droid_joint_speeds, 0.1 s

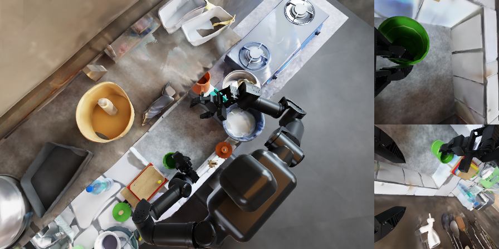R joints 0 -46 5 -126 11 -3 59, 418 -125 346, 39 75 -53, 71 12 70, 94. L joints 117 134 58 -124 94 -14 69, 327 100 98, 57 -8 -82, -14 -99 0, 10. Camera 245 97 1472, 13 -13 -98, -71 -70 0

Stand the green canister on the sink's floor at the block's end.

[0.00, 0.00, 0.00, 0.00, 0.00, 0.00, 0.00, 0.00, -0.01, -0.50, -0.12, 0.01, -0.18, 0.02, -0.47, 1.00]
